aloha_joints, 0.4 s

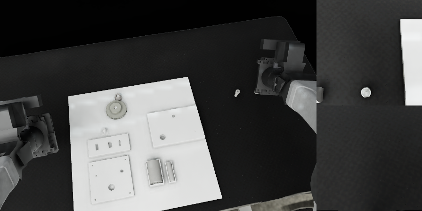R joints -16 122 87 -14 0 0, 500 -398 33, 62 -19 -76, -29 -96 0, 13. L joints -1 111 74 -18 1 0, 452 241 46, 58 -2 -81, -3 -100 1, 43. Camera 145 -1 763, 44 -10 -89, -22 -98 0
[-0.018, 1.932, 1.297, -0.315, 0.012, 0.003, 0.58, -0.287, 2.136, 1.518, -0.243, 0.008, 0.003, 0.18]

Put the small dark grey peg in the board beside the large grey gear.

[-0.015, 2.012, 1.417, -0.350, 0.001, 0.009, 0.39, -0.288, 2.070, 1.510, -0.240, 0.007, 0.004, 0.00]
